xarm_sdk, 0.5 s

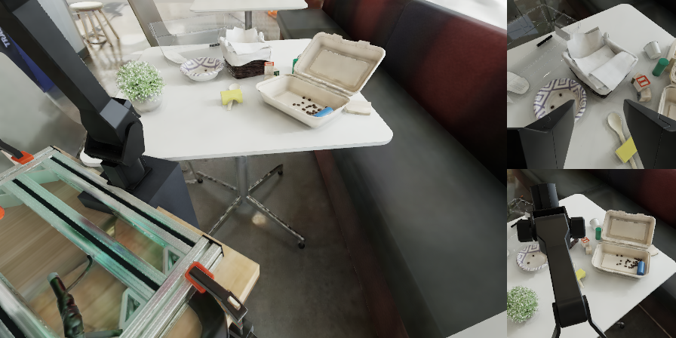R 383 -8 275, 76 -5 -65, -11 -99 -6, 41. Camera -251 -346 376, 67 23 -70, 30 -95 -2
arm.set_servo_cartesian([383.4, -8.5, 274.6, -174.7, -49.2, -10.4])
arm.set_gripper_position(402)

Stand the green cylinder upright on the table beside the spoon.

arm.set_servo_cartesian([468.8, -75.8, 202.6, -170.1, -43.3, -36.2])
arm.set_gripper_position(376)
